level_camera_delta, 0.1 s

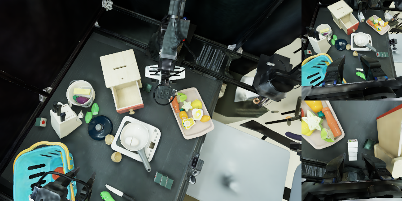R 56 632 262, 0 100 -1, -100 0 6, 52. L -195 487 -89, 22 71 67, 95 -1 -30, 42. Camera 700, 0 96 27, 100 0 0

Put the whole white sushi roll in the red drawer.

R500537507502500500501 L500500500500500500501
